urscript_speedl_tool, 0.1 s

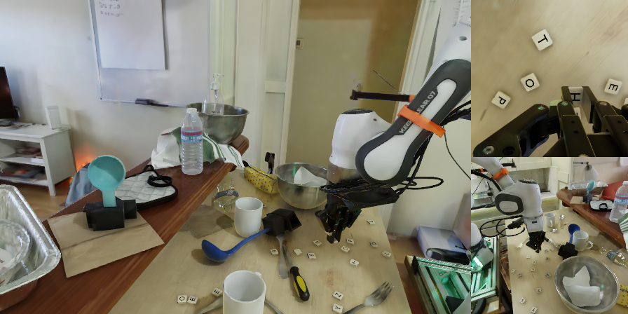R 283 471 672, -1 100 0, -94 -1 -35, 18. Camera 527, 1 35 94, 100 -4 0

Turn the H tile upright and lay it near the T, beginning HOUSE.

speedl(in_tool([0.003, -0.014, 0.085, -0.03, 0.01, 1.40]), a=5)
rq_move(234)
